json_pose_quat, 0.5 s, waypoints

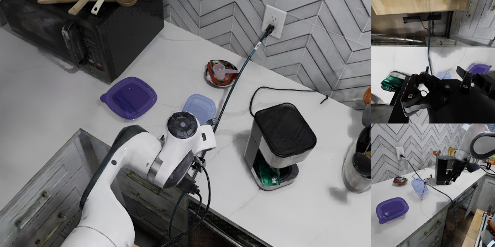R 351 16 160, 21 12 -97, 8 99 14, 88. Camera -156 -248 1237, 49 24 -84, 44 -90 0
{"arm": {"position": [0.351, 0.016, 0.160], "rotation": [0.103, 0.048, 0.991, 0.067], "gripper": 0.088}}

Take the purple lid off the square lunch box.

{"arm": {"position": [0.408, 0.087, 0.145], "rotation": [0.075, 0.077, 0.993, 0.059], "gripper": 0.035}}
